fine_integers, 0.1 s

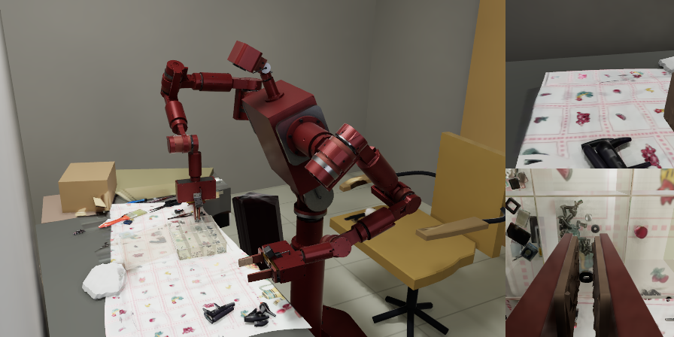R 406 -121 70, 1 0 -100, 100 1 1, 5. L 377 421 148, 100 1 -7, 1 -100 -1, 74. Base. Camera 728 1544 869, -29 -89 -34, -95 31 0
40558,-12142,6980,22092,22236,86,520,37729,42071,14823,-22912,20,-21350,7400,0,0,0

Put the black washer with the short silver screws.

40317,-12101,6707,22112,22293,34,189,37750,42059,14821,-22935,28,-21318,7400,0,0,0
